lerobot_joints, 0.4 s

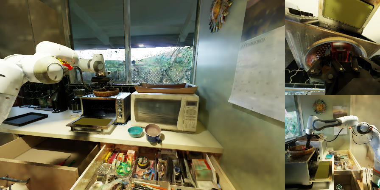R joints 2 25 19 -71 -3 112 -18, 722 230 520, 23 17 -96, -59 81 0, 57. Camera 25 -580 689, 86 48 -19, 49 -87 0
{"j1.pos": 1.9, "j2.pos": 24.8, "j3.pos": 18.9, "j4.pos": -70.7, "j5.pos": -2.7, "j6.pos": 111.8, "j7.pos": -17.9, "grip.pos": 65}

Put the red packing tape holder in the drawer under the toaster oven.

{"j1.pos": 4.6, "j2.pos": 30.0, "j3.pos": 18.7, "j4.pos": -52.7, "j5.pos": -4.6, "j6.pos": 98.9, "j7.pos": -16.8, "grip.pos": 20}
